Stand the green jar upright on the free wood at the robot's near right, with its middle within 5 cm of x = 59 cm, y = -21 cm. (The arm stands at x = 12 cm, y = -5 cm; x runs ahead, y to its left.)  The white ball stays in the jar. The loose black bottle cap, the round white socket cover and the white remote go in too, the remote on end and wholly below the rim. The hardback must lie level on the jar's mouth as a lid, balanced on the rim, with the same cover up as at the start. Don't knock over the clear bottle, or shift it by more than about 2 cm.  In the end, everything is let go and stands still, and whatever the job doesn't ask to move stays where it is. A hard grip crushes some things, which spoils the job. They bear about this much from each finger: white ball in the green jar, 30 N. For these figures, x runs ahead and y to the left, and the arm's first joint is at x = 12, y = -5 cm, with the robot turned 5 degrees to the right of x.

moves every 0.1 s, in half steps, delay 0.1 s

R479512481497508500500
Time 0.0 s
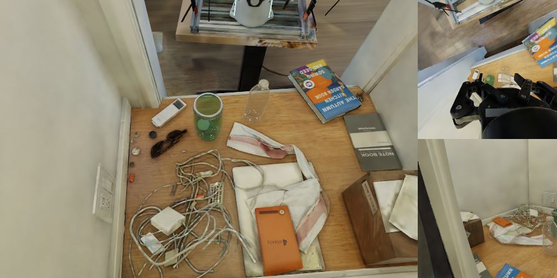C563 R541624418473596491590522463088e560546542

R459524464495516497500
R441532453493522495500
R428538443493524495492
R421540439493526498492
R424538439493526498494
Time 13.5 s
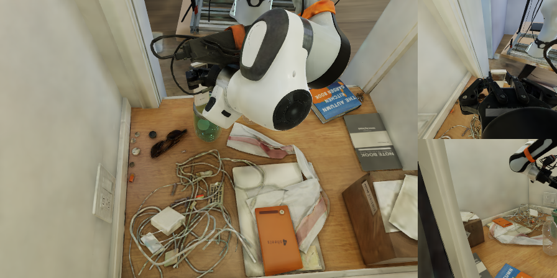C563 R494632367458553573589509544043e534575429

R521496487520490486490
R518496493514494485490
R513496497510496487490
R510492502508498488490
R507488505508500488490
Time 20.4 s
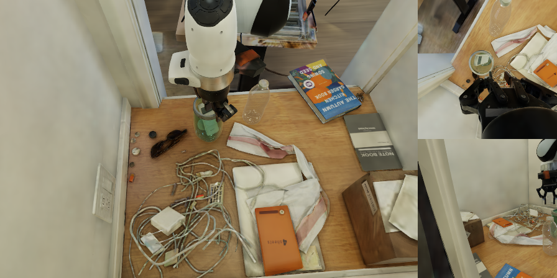C563 R503653346503600503561501421040e525550455

R513498549492514506500
R511500546500504506500
R508500540
R508502538
R509502535
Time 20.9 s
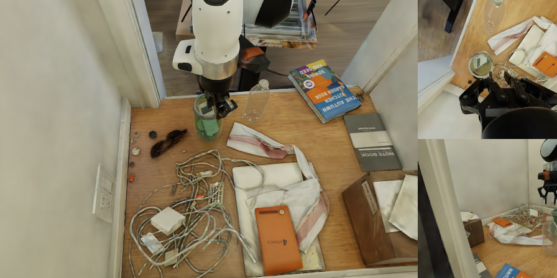C563 R504652348501600499555499417040e527546459

R508502530
R507502523
R505502515
R502502506
hold
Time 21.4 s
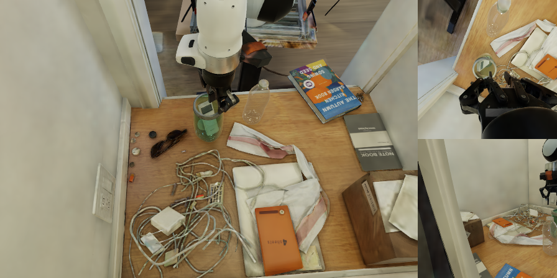C563 R505652353500600500556500417040e529544462

R497502497
R496502495
R496502495
R498502494
R499502496
R499502496
R499502496
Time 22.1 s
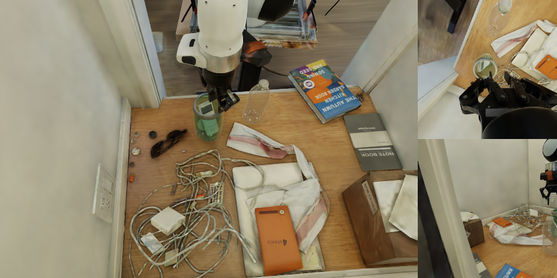C563 R505652353499600500556500417040e529544462

R499502496
R499502496
R499528496
R499556496
R499576496
R500586497
R500572500
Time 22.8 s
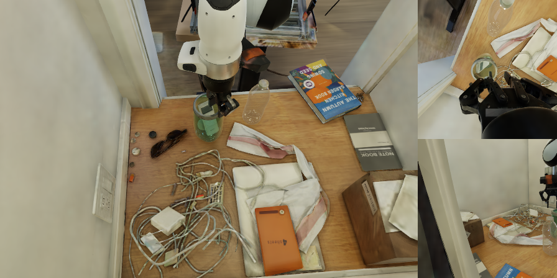C563 R505660352500600500558500418040e527546460

R498552501
R498530501
R498514504
R498506504
R498502504
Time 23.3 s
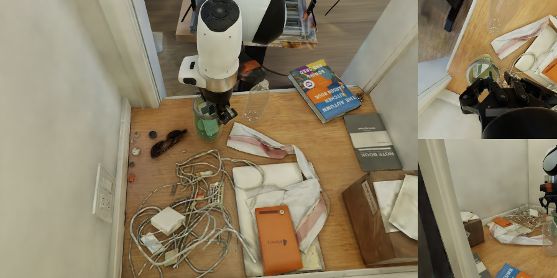C563 R505667351501600500558500419040e525548457

R498502504501506502460
R498502504501506502460
R498502504501506502462
R500502506501504502472
R503502503501502502482
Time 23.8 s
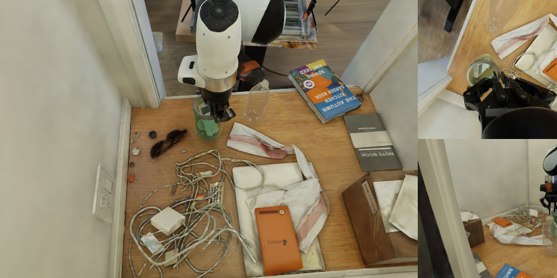C563 R505667352500600500557500418010e525548457

R505502503500502500490
R504502505500502500490
R504502505500500500490
R504502505
R504502505
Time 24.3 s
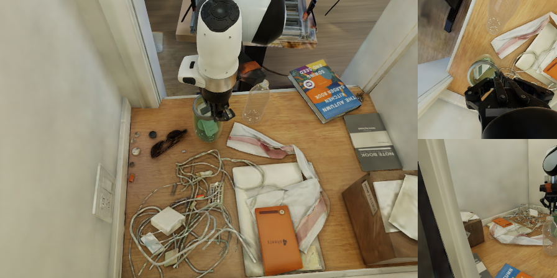C563 R505667351500600500556500417010e525548457

R503502503
R503502503
R505474515
R505444525
R510444555
R512444576
